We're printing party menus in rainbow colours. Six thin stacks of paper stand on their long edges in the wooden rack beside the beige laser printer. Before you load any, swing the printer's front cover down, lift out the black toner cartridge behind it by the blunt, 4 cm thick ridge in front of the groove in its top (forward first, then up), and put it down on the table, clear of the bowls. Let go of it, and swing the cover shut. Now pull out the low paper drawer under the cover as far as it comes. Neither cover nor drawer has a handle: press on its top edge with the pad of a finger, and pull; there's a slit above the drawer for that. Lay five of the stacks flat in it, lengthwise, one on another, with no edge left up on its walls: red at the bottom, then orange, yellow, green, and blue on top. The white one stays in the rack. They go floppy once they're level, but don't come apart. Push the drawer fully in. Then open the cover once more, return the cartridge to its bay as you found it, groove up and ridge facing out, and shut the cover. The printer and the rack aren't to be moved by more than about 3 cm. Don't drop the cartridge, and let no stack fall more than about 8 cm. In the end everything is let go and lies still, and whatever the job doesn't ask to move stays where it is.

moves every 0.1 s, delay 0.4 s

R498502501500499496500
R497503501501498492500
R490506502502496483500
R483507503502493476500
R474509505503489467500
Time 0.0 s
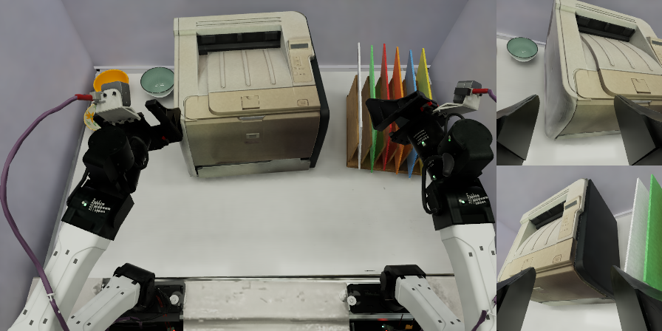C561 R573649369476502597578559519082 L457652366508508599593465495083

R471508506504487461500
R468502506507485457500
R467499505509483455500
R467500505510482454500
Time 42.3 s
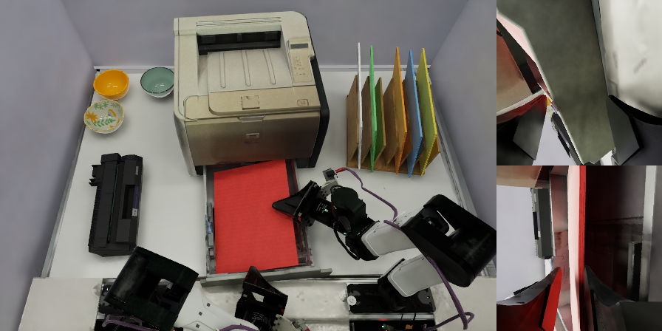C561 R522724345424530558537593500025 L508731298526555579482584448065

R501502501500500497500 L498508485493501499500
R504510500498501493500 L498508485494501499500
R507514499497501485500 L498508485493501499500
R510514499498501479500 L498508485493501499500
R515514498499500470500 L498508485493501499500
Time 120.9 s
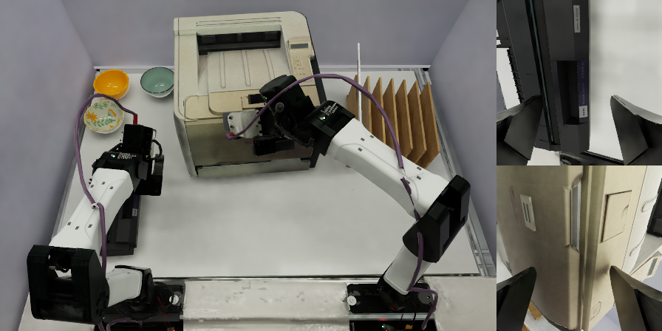C561 R518680381461570561493432573081 L429717353472586543596529506075

R520567449513499483500 L496503495
R522573452513499481500 L497502496
R524578459512500479500 L497499498
R525583464510501477500 L498498499
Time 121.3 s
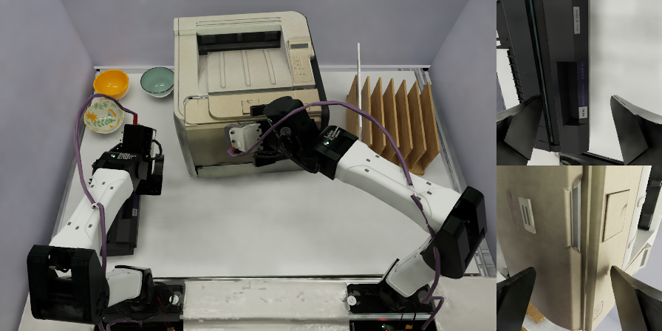C561 R519681375459554573496419558082 L429718353472586543596528506075

R526581469510503478500 L498498499
R527576472511505480500 L498499499
R525571470511506484500
R525566470511507488500
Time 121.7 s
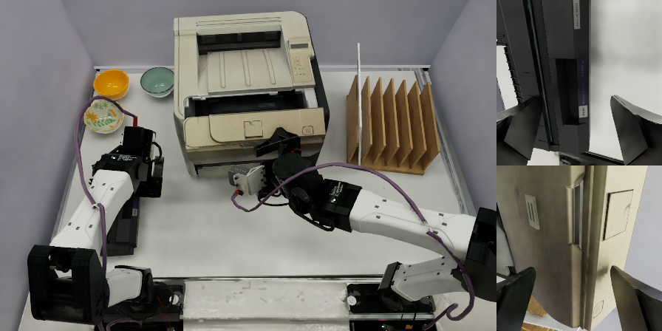C561 R520685363458535584497407537082 L429718352471586542596529507075

R523566473507506488500
R522564476503505488500
R521559484499504485500
R520556490497503482500
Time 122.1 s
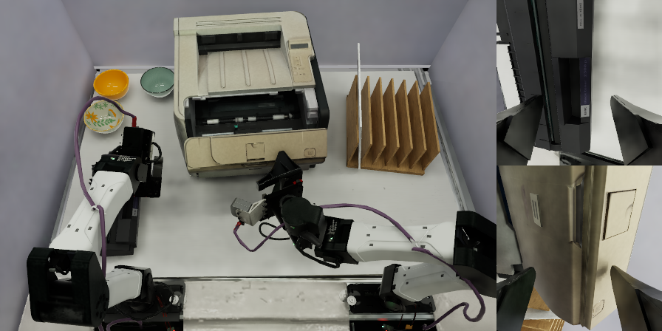C561 R521692352459515590499401516082 L428718352470586542595530508075

R519550496495503481500
R519545500495503481500
R519543502495502481500
R519543502495502481500
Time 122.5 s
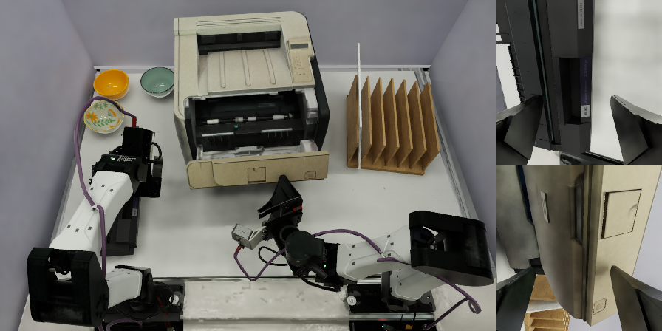C561 R521700345460508591501400509082 L428718352470586542595530508075

R519543502494502481500
R519542502494502481500
R519542502494502481500
R519542502494502481500
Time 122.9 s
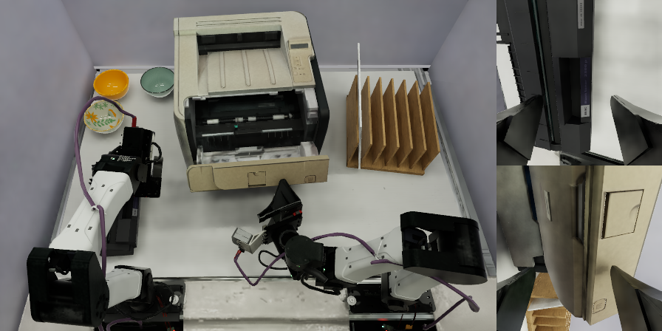C561 R522702344460508591501400509082 L428718352470586542595530508075

R518542502494502481500 L499504502
R519542502494502481500 L498507503501501500500
R519542502494502481500 L496512503
R519542502494502481500 L495515503502501500500
R519542502494502481500 L497516504
R518542502494502481500 L499517506503502499500
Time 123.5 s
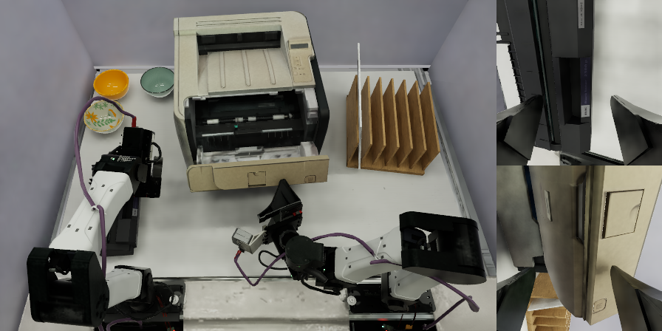C561 R522702344460508591501400509082 L428718352470586542595530508075

R518542502494502481500 L500517507503503499500
R519542502494502481500 L500518507502503499500
R518542502494502482500 L500517505501503499495
R519542502494502482500 L501517503499503499495
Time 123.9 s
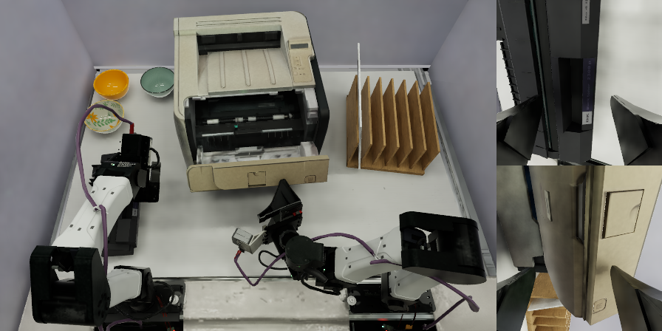C561 R522702344460508591501400509082 L426724350469586541595530510075

R519542502494502481500 L503515499497504497491
R519542502494502481500 L505512497496504496494
R519542502494502481500 L507510495495504494490
R519542502494502481500 L509512492494504492494
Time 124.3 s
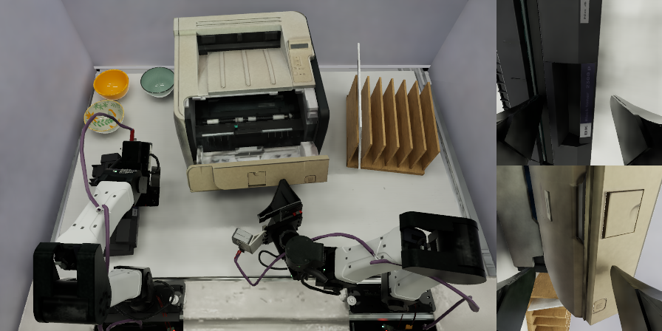C561 R522702344460508591501400509082 L425729350468585542595530511072

R519542502494502481500 L508511492494504492490
R519542502494502481500 L508510493495503491493
R518542502494502481500 L508510493494503492462
R519542502494502481500 L510511493494503492464
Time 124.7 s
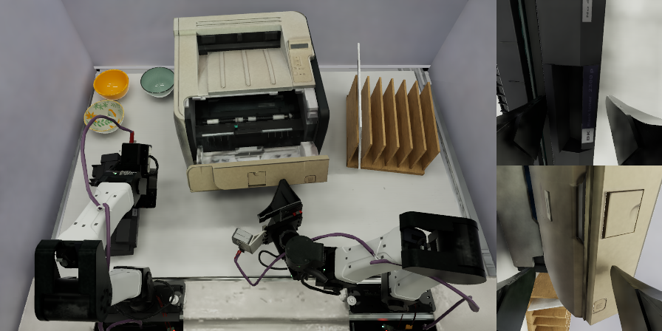C561 R522702344460508591501400509082 L424730350467585541594531510062

R519542502494502481500 L509512492494503493470
R519542502494502481500 L509513491493503494473
R519542502494502481500 L509513491493503494473
R519542502494502481500 L509513491493503494473
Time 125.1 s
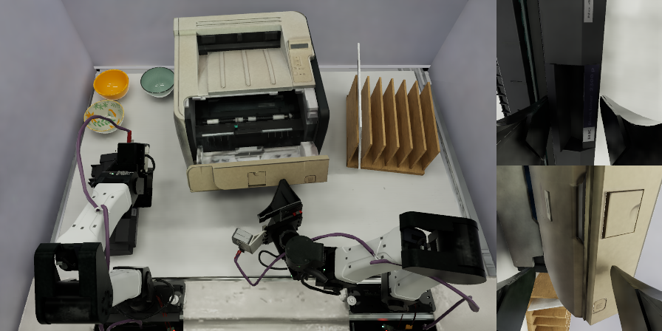C561 R522702344460508591501400509082 L423730350469585542595529510050

R519542502494502481500 L498505496496502496490
R518542502494502481500 L487498501499502498490
R518542502494502482500 L490495499498502498490
R518542502494502482500 L496493496497501498490
R519542502494502481500 L505488497496502499490
R519542502494502481500 L509483498496503500490
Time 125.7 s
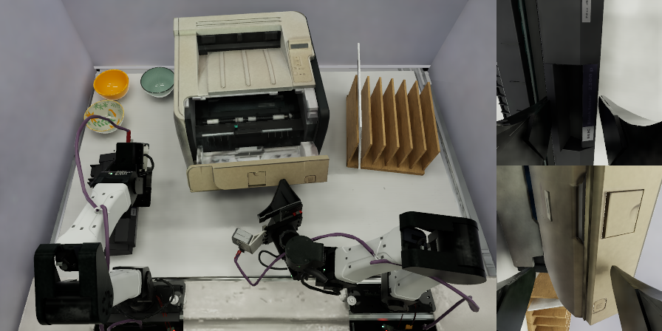C561 R522702344460508591501400509082 L423729350471586543596527510048

R519542502494502481500 L511478501498503500490
R519542502494502481500 L510474507501504501490
R519542502494502481500 L507475511503504502490
R519542502494502481500 L503476513505503502490
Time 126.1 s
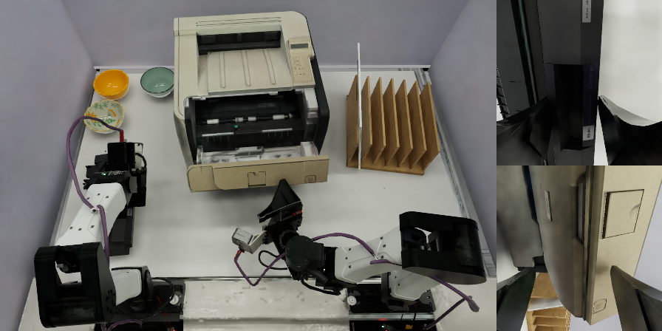C561 R522702344460508591501400509082 L421729349472587540596525512047

R519542502494502481500 L501477515506503502490
R519542502494502481500 L500478516506502502490
R519542502494502481500 L500478516506502502490
R518542502494502481500 L500478516506502502490
